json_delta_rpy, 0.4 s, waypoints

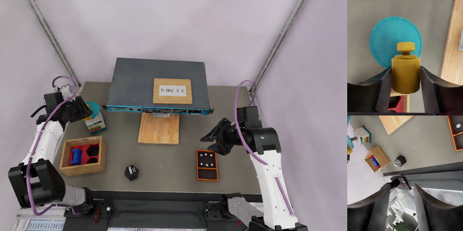R 197 -188 301, 43 45 -78, -46 -64 -62, 42. L 390 366 198, 77 -6 -63, 19 -93 32, 46. Camera -140 -46 964, 57 -1 -82, 2 -100 3

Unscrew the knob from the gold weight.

{"right": {"position": {"x": -16.7, "y": 24.5, "z": -10.4}, "rotation": {"roll": 9.2, "pitch": 15.8, "yaw": -2.8}}, "left": {"position": {"x": -91.9, "y": -69.3, "z": 9.7}, "rotation": {"roll": 1.5, "pitch": -17.2, "yaw": -18.0}, "grip": 0.00}}
